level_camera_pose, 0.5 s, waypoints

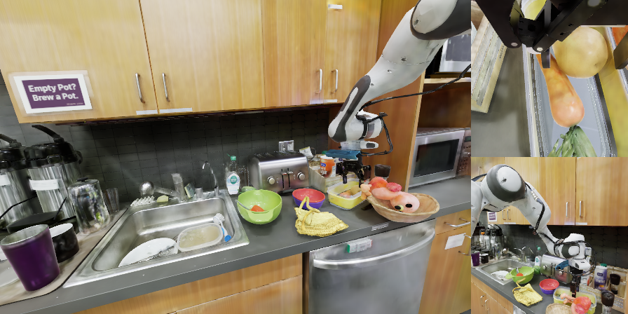R 533 330 719, 4 100 -6, 37 -7 -93, 69. Camera 409, -2 21 98, 100 8 0
R633582430504600494537493407069

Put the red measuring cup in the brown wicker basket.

R633584431503600492537492408069
